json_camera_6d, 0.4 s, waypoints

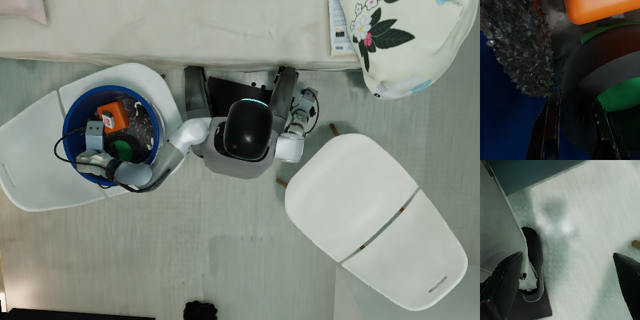R 259 -235 1621, 22 -53 82, 90 43 4, 78. L -431 -28 1280, 3 -21 98, 100 0 -3, 18. Camera 1908, -1 18 -98
{"right": {"position": [0.259, -0.235, 1.621], "rotation": [0.374, -0.726, -0.576, 0.901, 0.432, 0.040], "gripper": 0.078}, "left": {"position": [-0.431, -0.028, 1.280], "rotation": [-0.006, -0.977, -0.212, 1.000, 0.001, -0.029], "gripper": 0.018}}

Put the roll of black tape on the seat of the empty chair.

{"right": {"position": [0.263, -0.242, 1.611], "rotation": [0.336, -0.708, -0.621, 0.924, 0.377, 0.071], "gripper": 0.050}, "left": {"position": [-0.429, -0.025, 1.257], "rotation": [-0.002, -0.976, -0.219, 0.999, 0.005, -0.035], "gripper": 0.000}}
